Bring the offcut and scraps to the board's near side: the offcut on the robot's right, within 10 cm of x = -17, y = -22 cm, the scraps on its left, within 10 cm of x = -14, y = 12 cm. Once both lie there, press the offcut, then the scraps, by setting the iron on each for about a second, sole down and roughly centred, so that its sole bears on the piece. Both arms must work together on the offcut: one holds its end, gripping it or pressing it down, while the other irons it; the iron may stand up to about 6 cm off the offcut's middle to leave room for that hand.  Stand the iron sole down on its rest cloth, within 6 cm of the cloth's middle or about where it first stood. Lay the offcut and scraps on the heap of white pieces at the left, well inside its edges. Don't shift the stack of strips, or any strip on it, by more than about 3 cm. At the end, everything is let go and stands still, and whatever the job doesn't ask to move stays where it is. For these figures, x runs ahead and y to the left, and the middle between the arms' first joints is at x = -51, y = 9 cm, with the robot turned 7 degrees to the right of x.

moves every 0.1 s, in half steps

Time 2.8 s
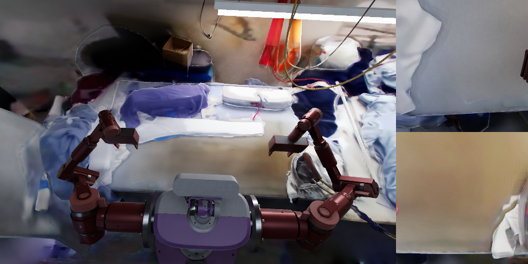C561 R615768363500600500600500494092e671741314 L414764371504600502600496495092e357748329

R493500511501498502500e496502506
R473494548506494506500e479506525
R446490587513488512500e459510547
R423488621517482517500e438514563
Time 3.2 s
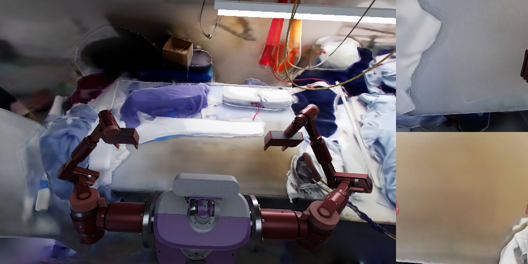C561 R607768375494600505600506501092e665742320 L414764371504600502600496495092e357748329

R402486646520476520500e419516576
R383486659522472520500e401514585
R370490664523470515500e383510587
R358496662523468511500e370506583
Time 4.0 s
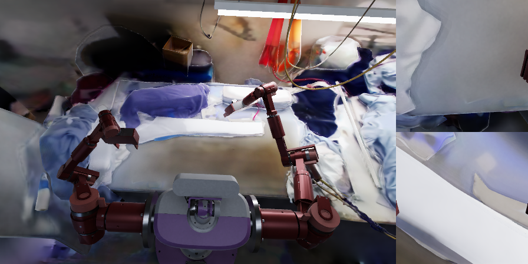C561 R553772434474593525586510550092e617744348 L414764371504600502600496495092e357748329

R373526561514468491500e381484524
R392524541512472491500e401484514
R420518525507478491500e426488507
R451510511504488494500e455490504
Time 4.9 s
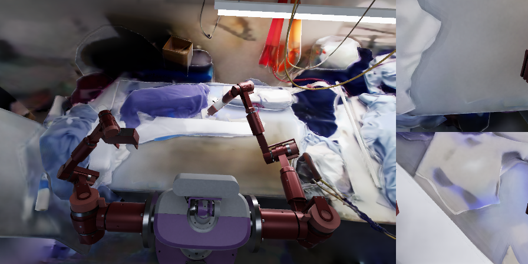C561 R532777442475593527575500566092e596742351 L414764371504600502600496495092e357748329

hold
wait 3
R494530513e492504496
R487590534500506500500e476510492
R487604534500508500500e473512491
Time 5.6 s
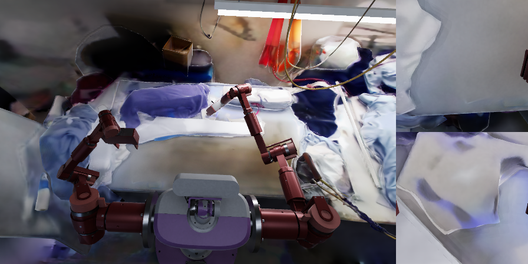C561 R531788447476593529577500564092e594742350 L414764371504600502600496495092e357748329

R494556513e485508495
R497512503
hold
hold
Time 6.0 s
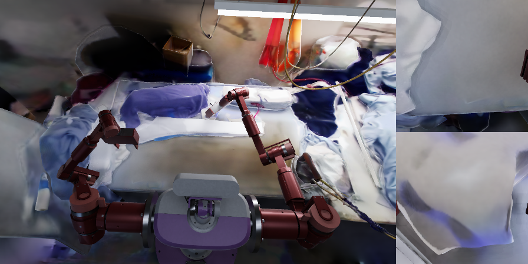C561 R530793448476593529577500564092e592744349 L414764371504600502600496495092e357748329

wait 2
R499502498
R500504500
R500504500
R500504500
R500506500e482510492
R500506500e479510488
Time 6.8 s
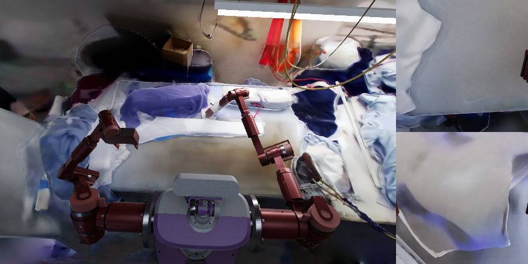C561 R530793449476593529577499564092e591744349 L414764371504600502600496495092e357748329

R497506497
R499506498
R502506499
R502506499
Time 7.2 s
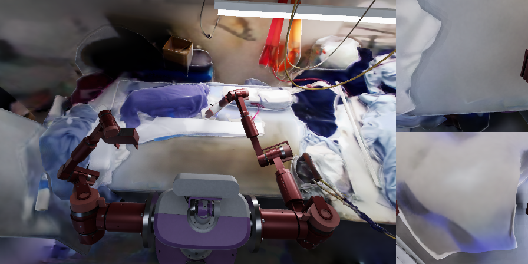C561 R530794448476593529577500564092e589745348 L414764371504600502600496495092e357748329

R500506500e485506493
R500506500e482506492
R497506497
R499504498
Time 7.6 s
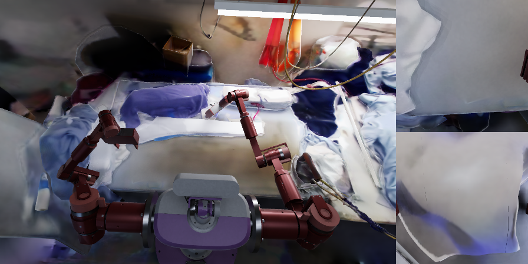C561 R530795449476593529577500564092e588746347 L414764371504600502600496495092e357748329

R500506500
R500506500
R500500500
hold
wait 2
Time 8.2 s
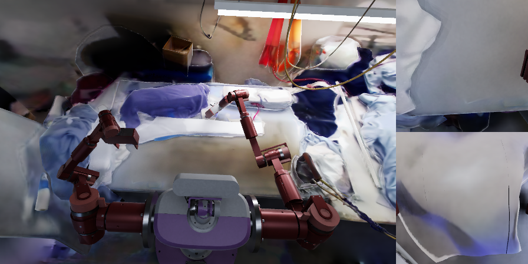C561 R530795449476593529577500564092e587746347 L414764371504600502600496495092e357748329

R500502500500500500460
R500502500500500500460
R502500499500500500460
R501504497500500500460
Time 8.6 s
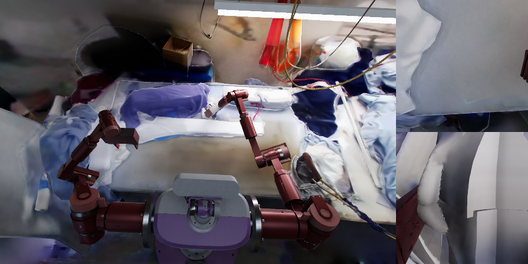C561 R528794449475592530577501564045e587746347 L414764371504600502600496495092e357748329

R502504499499500498460
R502504499499500498460
R502502499500500500460
R502502499500500500460
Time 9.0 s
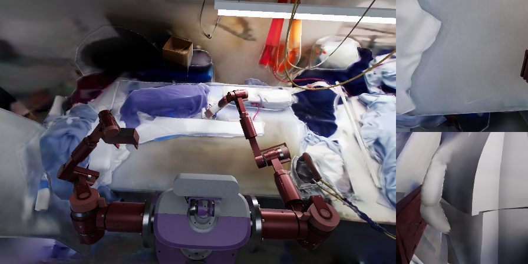C561 R528794449475592529577501564043e587746347 L414764371504600502600496495092e357748329

R506458487
R510410475
R511392471500500500462
R511392471500500500484
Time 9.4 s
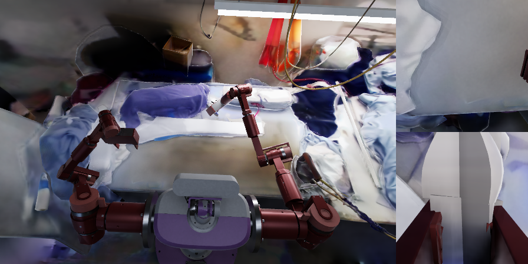C561 R531778443476593528577500564016e589745348 L414764371504600502600496495092e357748329

R505438485500500500485e492490503
R501482497502500499485e489500498
hold
hold
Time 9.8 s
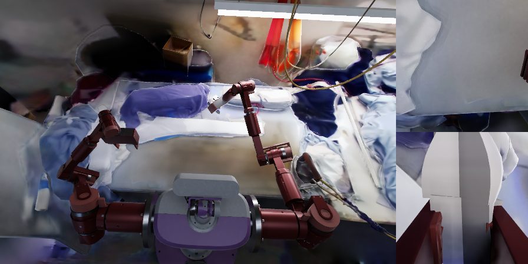C561 R532772442477593530577499563016e589744349 L414764371504600502600496495092e357748329

hold
hold
hold
hold
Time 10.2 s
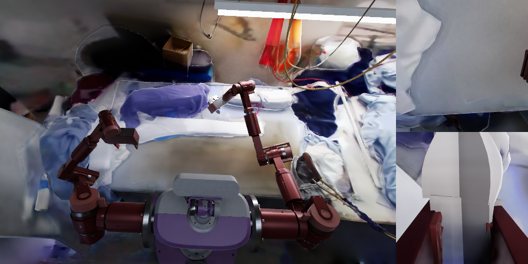C561 R532772442477593530577499563016e589744348 L414764371504600502600496495092e357748329

R495494498501498502490e503500501
R478478491505494502490e507500502
R456460478512488504490e513502502
R435448455515482505490e522506501
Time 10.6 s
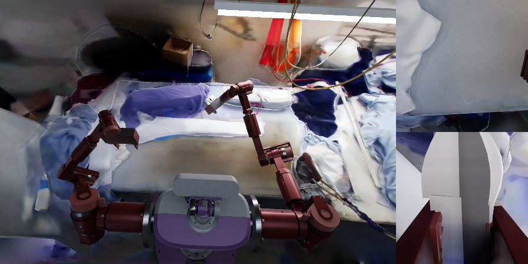C561 R525767438472590533573498569016e591744348 L414764371504600502600496495092e357748329

R419446429517476505490e527504503
R406456398514468503490e530504502
R404478363511462500490e535504502
R409502331506456498490e537504502
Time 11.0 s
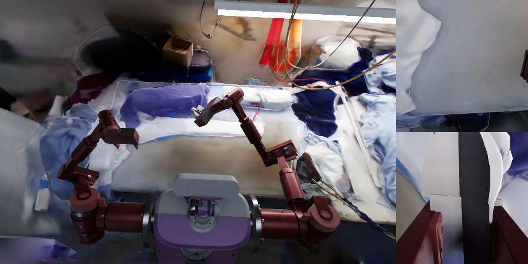C561 R505760413462587532553492584016e597745349 L414764371504600502600496495092e357748329

R428530305500452494490e539504501
R452552290494454489490e538502499
R479566289489456487490e536502500
R504570305488460485490e533502499
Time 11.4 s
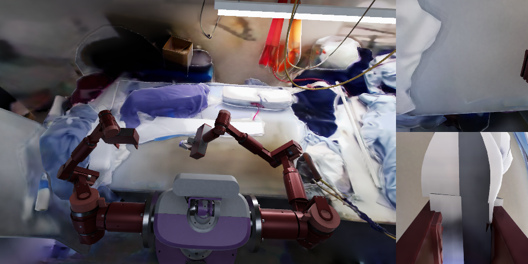C561 R496771369460591514522495597016e604746349 L414764371504600502600496495092e357748329

R523564332488468485490e527500499
R527550373489476487490e521500499
R520530427493486492490e513500500
R508510474497494499490e506500500
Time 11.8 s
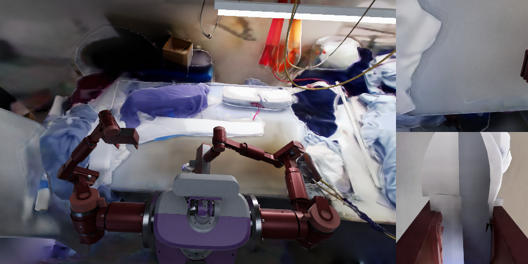C561 R500780346466594502507500600016e608746349 L414764371504600502600496495092e357748329

R502502495
hold
hold
hold
R499518526e507496502
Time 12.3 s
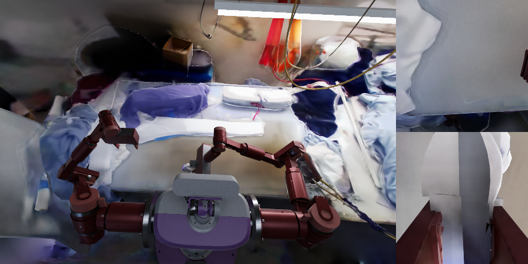C561 R500780346466594502506500600016e609746348 L414764371504600502600496495092e357748329

R502554576e524494502
R510562588e528494501
R510534545e515496501
R503508509
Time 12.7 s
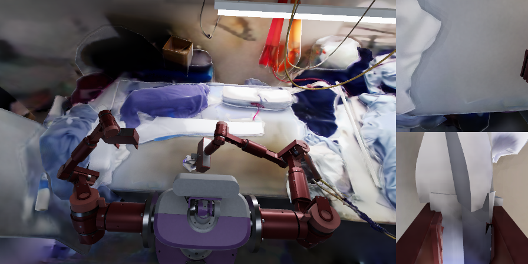C561 R502789359466594502507500600016e614745348 L414764371504600502600496495092e357748329

hold
hold
hold
R500500500500500500519
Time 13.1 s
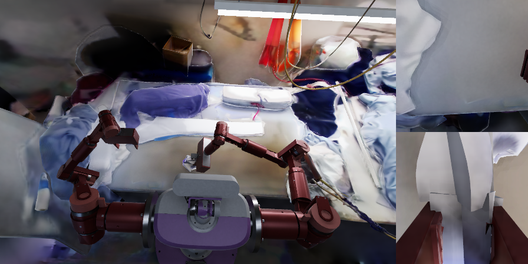C561 R502789359466594502507500600021e614745348 L414764371504600502600496495092e357748329

R500500500499500498519
R500500500500500500509
hold
hold
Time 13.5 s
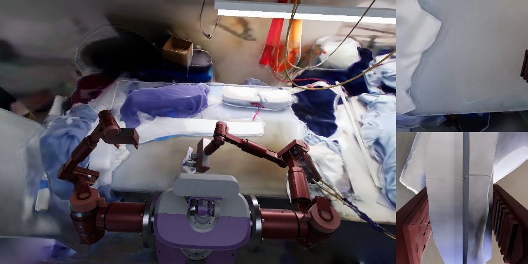C561 R501789359466594502506500600034e614745349 L414764371504600502600496495092e357748329

hold
R500500500500500500540
R500500500500500500540
R500500500500500500524
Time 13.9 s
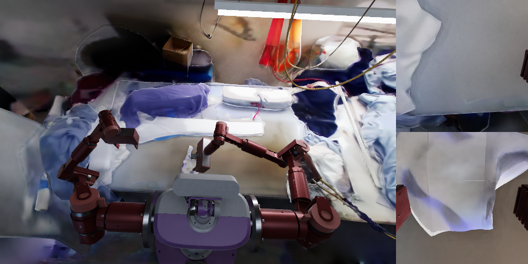C561 R501789359466594502506500600076e614745349 L414764371504600502600496495092e357748329

R500500500500500500506
hold
hold
hold
